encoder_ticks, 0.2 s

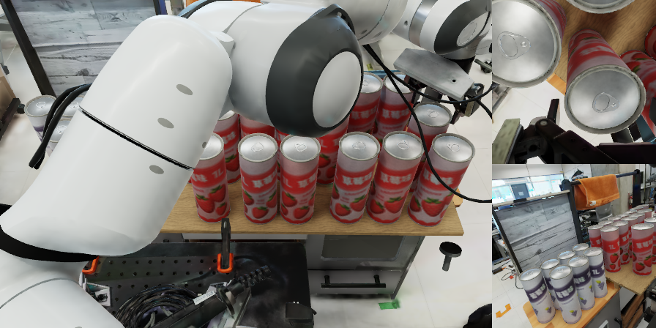R joints -35 55 -13 -63 12 123 -4, 580 -544 279, 6 -6 -100, 69 72 0, 88. Camera -131 -209 908, 66 6 -75, 5 -100 -4
1648,2676,1901,1332,2188,3448,1998,88

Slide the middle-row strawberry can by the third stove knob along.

1648,2684,1902,1335,2189,3456,2000,89
